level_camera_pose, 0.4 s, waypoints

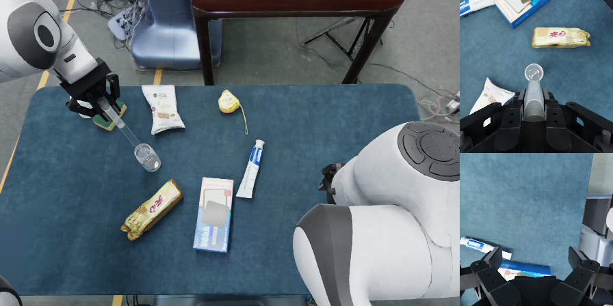R 191 578 116, -1 100 2, 5 2 -100, 85. L -307 596 365, 18 97 -19, -69 -1 -72, 20. Camera 887, -2 92 39, 100 2 0
R548644279499600502505502400085 L423649341518597481431499428020

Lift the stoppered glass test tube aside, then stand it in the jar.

L425667339518597482431499428000
